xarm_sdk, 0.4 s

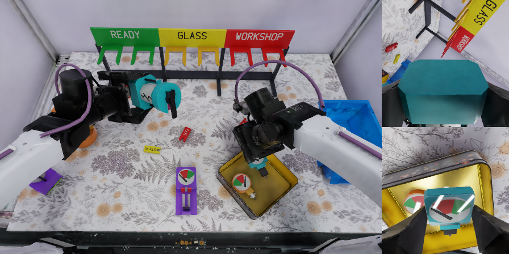R 285 -179 87, 29 8 -95, 40 -92 5, 56. L 402 128 224, 76 -47 -45, 56 13 82, 82. Camera 14 7 708, 50 0 -87, 1 -100 1
right.set_servo_cartesian([285.2, -179.5, 86.9, 177.2, -17.3, 24.3])
right.set_gripper_position(484)
left.set_servo_cartesian([402.5, 128.3, 223.5, 118.7, 21.1, 69.3])
left.set_gripper_position(704)

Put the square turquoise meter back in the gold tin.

right.set_servo_cartesian([278.8, -187.8, 84.0, 176.2, -15.2, 24.0])
right.set_gripper_position(138)
left.set_gripper_position(350)
